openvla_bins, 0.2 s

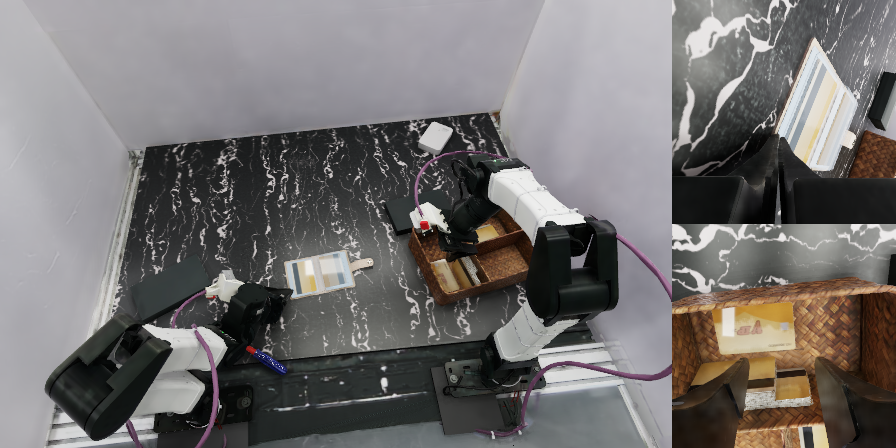R 249 54 900, -46 57 68, -23 -82 53, 51. L -121 161 939, 20 -37 91, 36 -83 -42, 0. Camera 891, -2 -54 -84

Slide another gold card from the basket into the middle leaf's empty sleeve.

127 134 135 126 128 128 145 128 128 128 128 128 128 0
